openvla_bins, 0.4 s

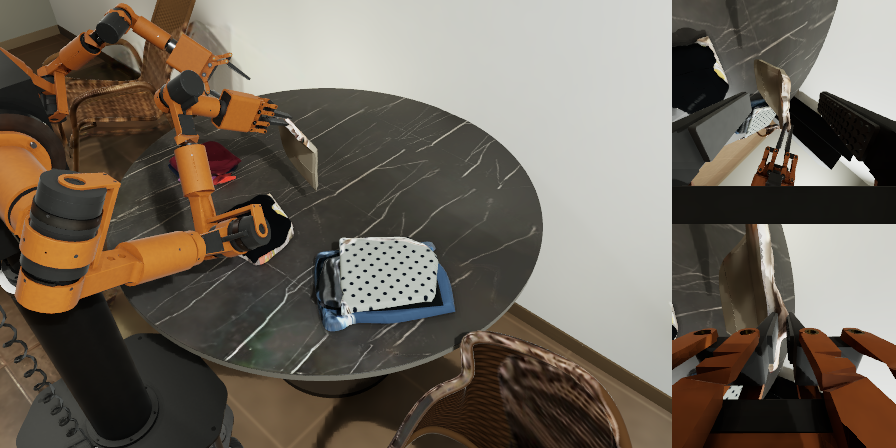R -128 -258 1344, 65 -3 76, 44 -80 -40, 9. L -245 -342 1415, 81 49 32, 56 -82 -16, 70. Camera 1053, 0 -74 -68

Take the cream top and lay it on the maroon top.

122 122 133 129 122 123 0 128 128 128 128 128 128 255
